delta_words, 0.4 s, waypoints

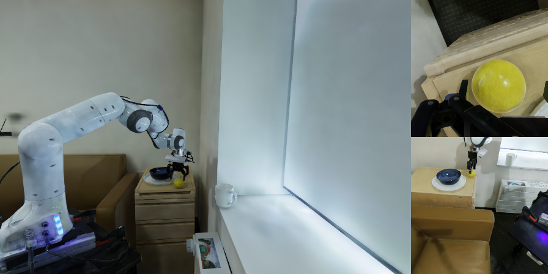R -183 461 1310, -4 100 -1, -98 -4 21, 88. Camera 709, 0 13 99, 100 -1 0

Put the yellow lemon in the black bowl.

R right 6 down 29 away 5 tipaway 1 ccw 1 tipright 2 open 1
